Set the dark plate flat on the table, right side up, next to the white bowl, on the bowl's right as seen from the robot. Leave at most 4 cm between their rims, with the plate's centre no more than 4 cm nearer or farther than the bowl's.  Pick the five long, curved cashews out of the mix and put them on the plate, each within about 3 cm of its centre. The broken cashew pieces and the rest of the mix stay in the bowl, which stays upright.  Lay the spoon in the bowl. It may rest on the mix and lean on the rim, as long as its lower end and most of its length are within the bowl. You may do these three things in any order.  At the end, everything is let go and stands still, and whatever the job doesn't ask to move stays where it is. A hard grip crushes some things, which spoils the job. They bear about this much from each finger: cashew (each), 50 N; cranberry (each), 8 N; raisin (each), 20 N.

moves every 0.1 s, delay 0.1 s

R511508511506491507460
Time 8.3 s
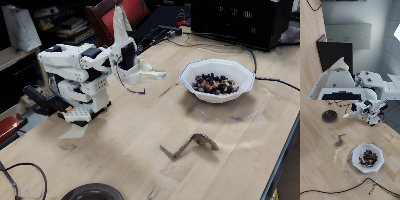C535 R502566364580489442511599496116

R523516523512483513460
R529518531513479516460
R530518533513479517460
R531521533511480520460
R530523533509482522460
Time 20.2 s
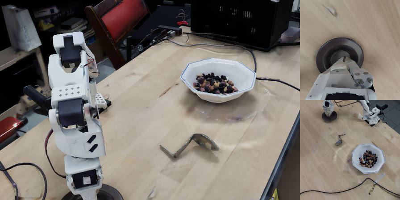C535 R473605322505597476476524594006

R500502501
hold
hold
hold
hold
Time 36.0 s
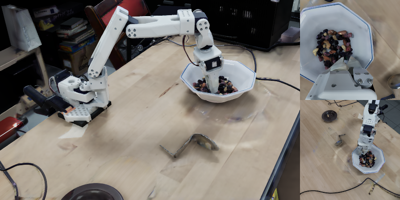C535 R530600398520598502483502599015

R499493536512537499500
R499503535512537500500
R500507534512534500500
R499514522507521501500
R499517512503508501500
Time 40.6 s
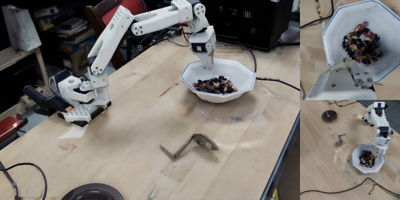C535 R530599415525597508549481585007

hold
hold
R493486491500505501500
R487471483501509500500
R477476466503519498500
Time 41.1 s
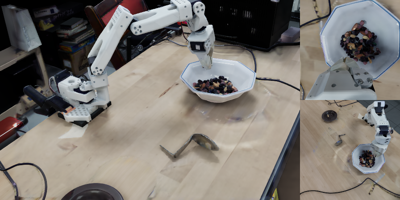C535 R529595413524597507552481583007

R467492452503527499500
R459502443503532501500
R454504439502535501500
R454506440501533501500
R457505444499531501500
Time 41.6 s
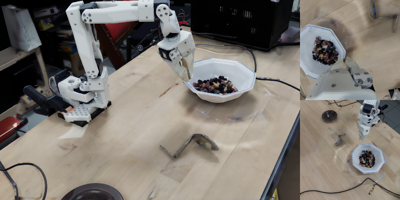C535 R511591388526597498585478548007

R459504445498530501500
R459504445498530501500
R460503444498531501500
R460502444498531501500
R460502444498530501500
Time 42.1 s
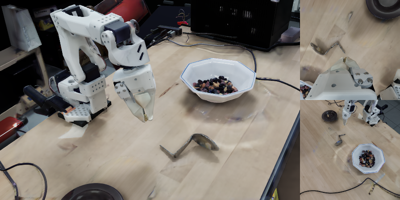C535 R489593359517597483598481494007

R460502443498530501500
R461504446499530500500
R461505449500529499500
R471517461499522499500
R481528472498515499500
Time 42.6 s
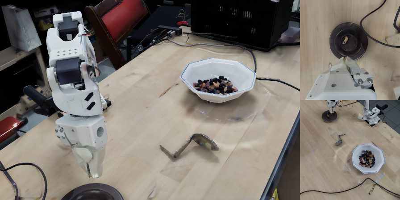C535 R469597332506597477583482447007

R490529485500509499500
R493522493500505500500
R497511497
R498504500
R499501500
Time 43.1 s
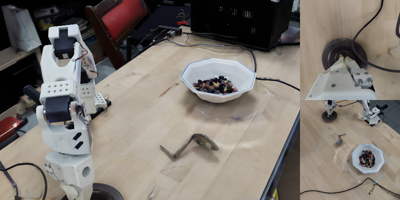C535 R465606326504597476577481438007

R499501500
R499501500
R499502501
hold
hold
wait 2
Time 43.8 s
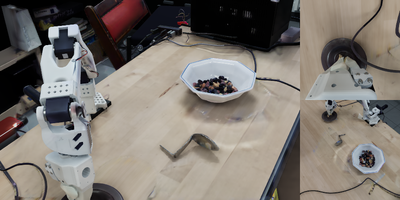C535 R465607327504597476576482438007

R500500500500501500514
R499500500500501500514
R499500500500500500510
hold
hold
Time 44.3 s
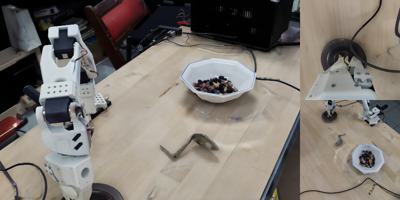C535 R465607327504597476576482437020

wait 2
R508482507500494501500
R515464515500487501500
R528468532499474502500
R538484547499465503500
R542495558503461503500
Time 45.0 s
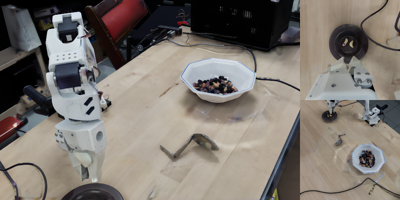C535 R474596339508597478591484462020

R542497560503459503500
R542498562503459502500
R541498562503459502500
R540498560502459502500
R541497560502460502500
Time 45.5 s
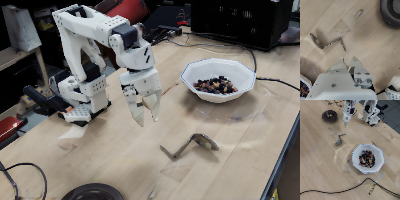C535 R495595366517598489595486527020

R541496560501460502500
R542496560499458502500
R541496559498459502500
R540496558497460501500
R532508548498467501500
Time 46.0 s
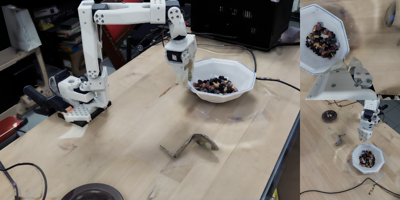C535 R516594396516599501555490583020

R526520539498474501500
R515523524498484502500
R507521512499491501500
R503511506500496499500
R500503504
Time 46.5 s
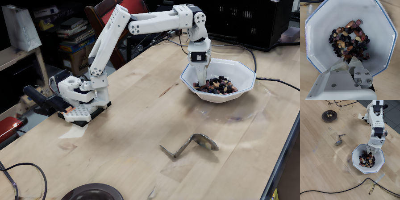C535 R526603409513599503528493596020

R499500503
R499500503
R499500503
R499500503
hold
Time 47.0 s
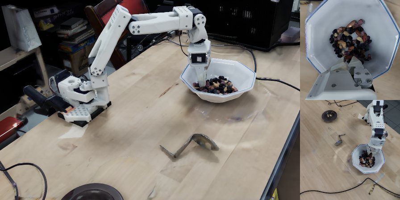C535 R526604410513599503527493596020

hold
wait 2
R501503499
R501506498
R501508498500501499500
R500508497
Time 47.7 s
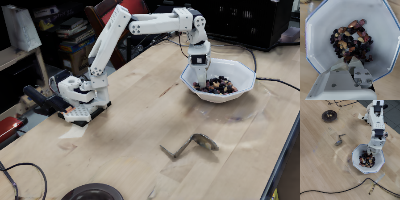C535 R526605410514599504526493596020

R499508498500501502500
R498508498
R499507498
R498506497
R498505497
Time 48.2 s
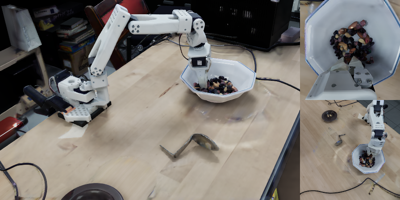C535 R527606410516599504525492596020

R498505498
R497505498
R497505498
R498504498
R498504499
R498503499
R498503499
R498503499
R499502499
R499502499
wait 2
R500500500498488500500
R501499500497476499500
R500499500501509500500
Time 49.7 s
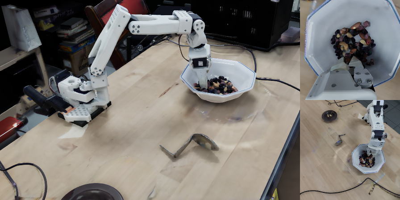C535 R527607410516599504514494599020

R499500500506545502500
R500499502501507500500
R501498504494457497500
R500498503498479498500
R499498503503517501500
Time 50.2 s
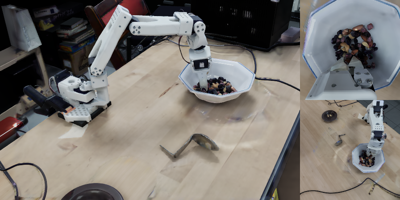C535 R527608410515599504511494599020

R499497503502517500500
R500497503501503499500
R500497503
R500497503
R500496503
R500497503
R500497502
R500497502
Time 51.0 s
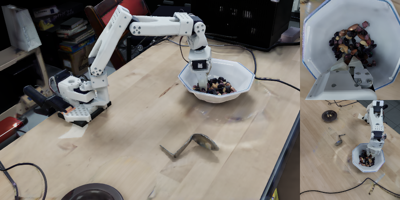C535 R527608410515599504525493596020

R500497502
R501498501
R501498501
R501498501
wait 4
R501499500500500500495
R501499500500500500495
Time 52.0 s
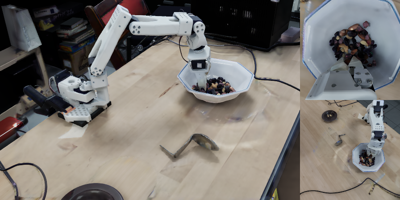C535 R526608410514599504525493596020

R501499500500500500493
R501500500500500500495
hold
hold
R500500500500500500506
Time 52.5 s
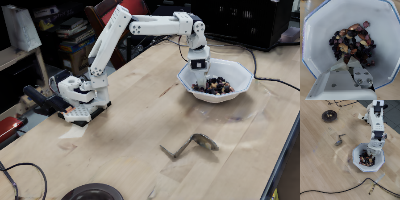C535 R526608410514599504525493597016

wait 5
R501498500
R503496500
R503487500500500499500
R503478500501501497500
R503477500501501497500
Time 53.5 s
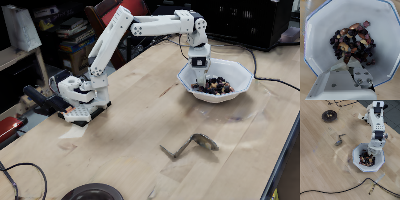C535 R525606410511599503525494597016

R502479500
R502487500
R502494499
R502496499
R502496499
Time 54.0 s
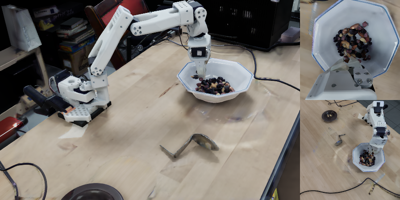C535 R525601411511599503525494597016

R502496499
R502495499
R502497499
R502498499
hold
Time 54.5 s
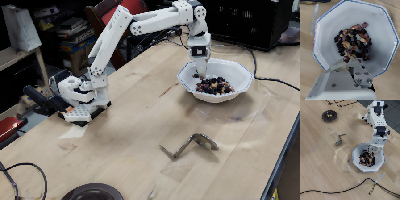C535 R526600411513599503525493597016

hold
hold
hold
R505491495499492497500
R509482490498484493500
R518488481494471489500
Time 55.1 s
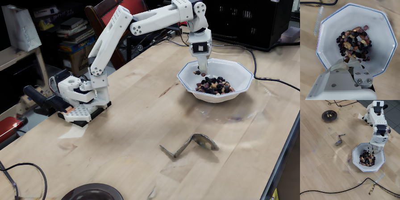C535 R527597410516599504517493598016

R524499475490462488500
R521509479491470489500
R513518486493480493500
R504522492495489498500
R502517494498495499500
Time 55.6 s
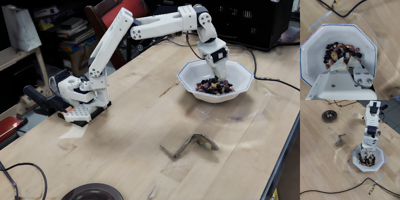C535 R536600402530595504469506595016

R500510497499497500500
R500504498
R500502498
R500501498
R501501498
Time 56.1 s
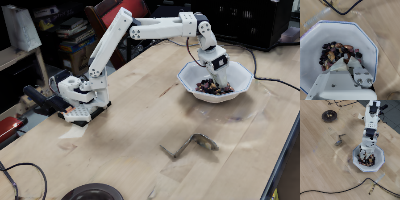C535 R536603401530595503466508594016

R500501498
hold
hold
hold
R500501500500500500514
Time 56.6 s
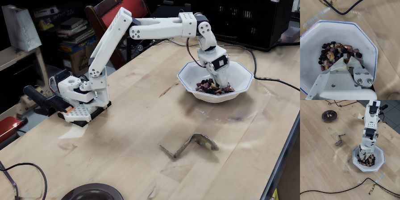C535 R536603401531595503465508593016

R500501500500500500507
hold
hold
hold
hold
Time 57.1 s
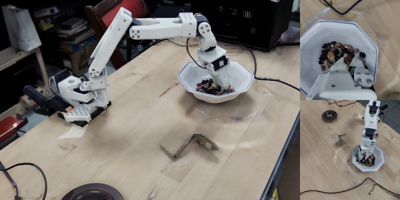C535 R536603401531595503465508593023

R498491504501500501500
R497483508501501503500
R495484517502503503500
R494491522503504503500
R493497520502502504500
R497501514502502502500
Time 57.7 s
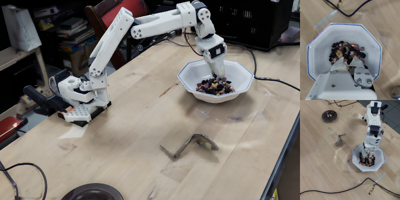C535 R534597405527596505468504595023

R497507512
R497508510501501502500
R497507508
R498505508501501501500
R498507507
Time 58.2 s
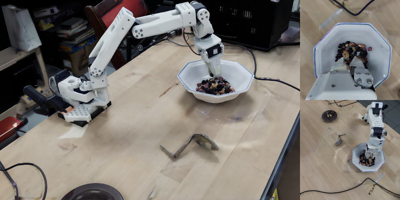C535 R533600409524597505470502595023

R499508506501501500500
R499507505
R498504504
R499501504
R499500504
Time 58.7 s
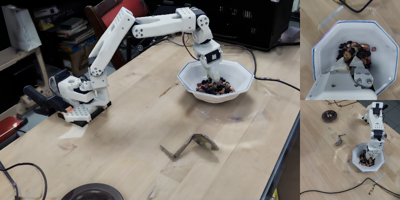C535 R532603410523597505471502596023

R500499503
R500499503
R500499504
R500499503
hold
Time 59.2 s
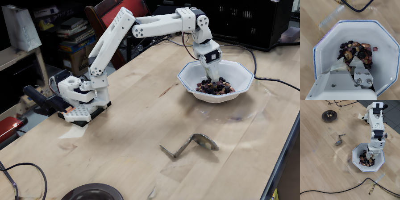C535 R532603411523597506471501596023

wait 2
R500505498500501500500
R500510497500502501500
R499511497
R501509497
R500506497497489500500
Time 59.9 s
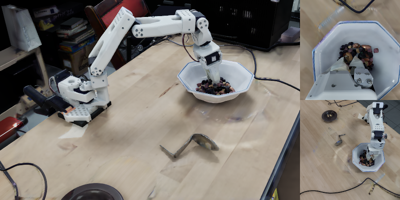C535 R533605411525597506472501596023

R500504498494476499500
R499505498501507502500
R499506498511544504500
R499506498501507502500
R499506498488459499500
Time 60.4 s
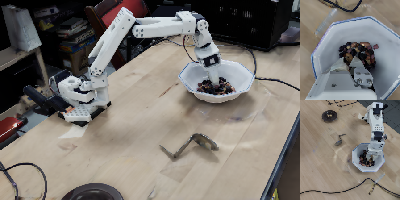C535 R533606411526596506483498599023

R499505498498493501500
R497507497510541505500
R498504498501507502500
R499504498488458499500
R498504498497492502500
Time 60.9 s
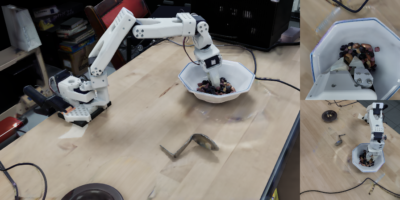C535 R533607411526596506469502595023

R497504498510541505500
R499503498504519503500
R499503498495482501500
R499503497495483500500
R499502497499496501500
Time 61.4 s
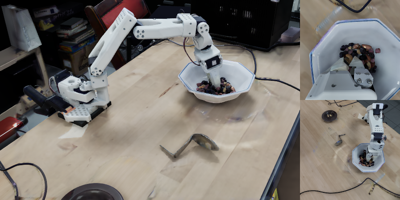C535 R533607411525597506475500597023

R498502498
R498501498
R499501498
R498503497
R499501499
hold
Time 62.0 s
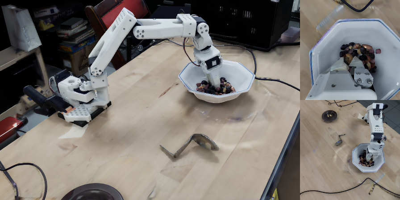C535 R533607411525597506473501596023

hold
hold
R500500499500500500495
R500500499500500500495
R500500500500500500492
R500500501500499500492
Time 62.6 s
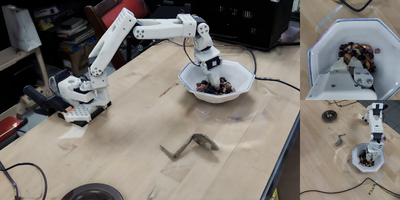C535 R533607410525597506473501596017

R500500501500499500493
R500500501500500500494
R500500500500500500495
R500501500500500500495
R500499500500500500506
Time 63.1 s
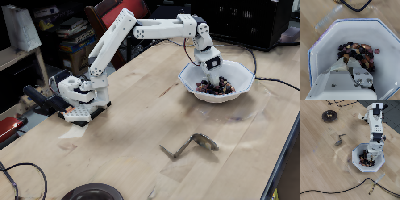C535 R533607410525597506473501596014

R501497501
R501489501
R500483500
R501480500500501500500
R501480500
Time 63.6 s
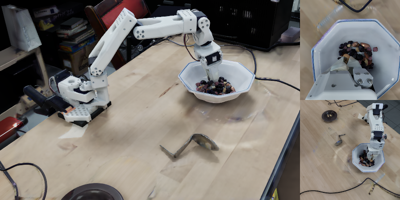C535 R533602410522597505472501596014

R502488500
R502495501
hold
hold
hold
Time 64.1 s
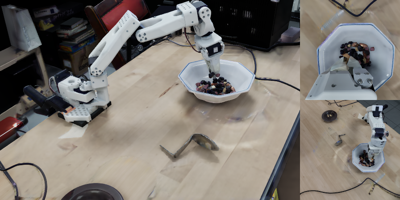C535 R533599410523597505472501596014

hold
R502499494504509491500
R505499488509519480500
R502500485513523474500
R500503483514523472500
R499503484516521469500
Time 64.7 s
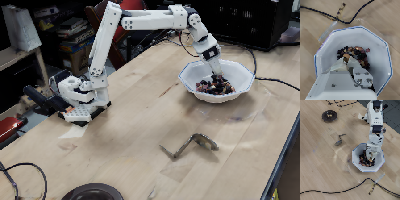C535 R535599408546588509489496599014

R498504486516518468500
R497506488513514474500
R496507490510509482500
R498503495505505491500
R498503497502502498500
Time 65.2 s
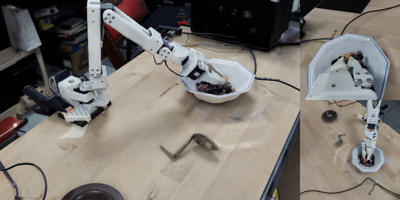C535 R536600403581557510505476597014

hold
hold
hold
R501490499501501501500
R502480499
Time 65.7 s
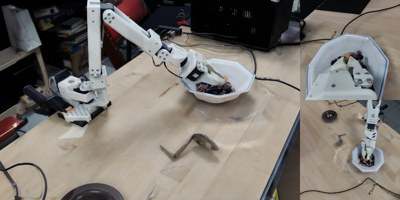C535 R535600403581557510506475597014

R503476500500501508500
R502478500499501515500
R503484500500500508500
R503491499
R501497499
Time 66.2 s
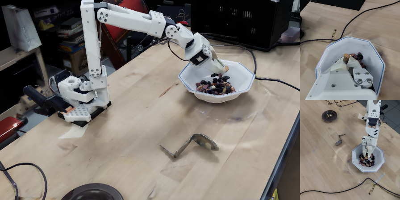C535 R536593403571569509510477597014

R501498499
R501497500
R501497500
hold
hold
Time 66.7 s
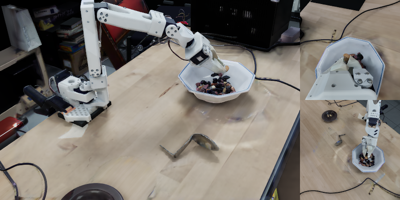C535 R536593403571569509510477597014

hold
R499503502485485503500
R498506505471470506500
R499506505467464507500
R498507505468462508500
R498506505470461507500
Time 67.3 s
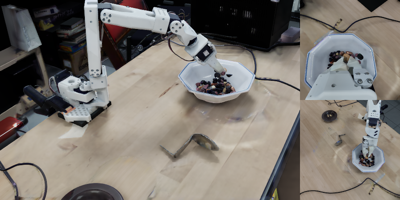C535 R535594403562578508471513595014

R498507506471460507500
R498508506473459507500
R498507507475457507500
R498506507480465506500
R499505507486473505500
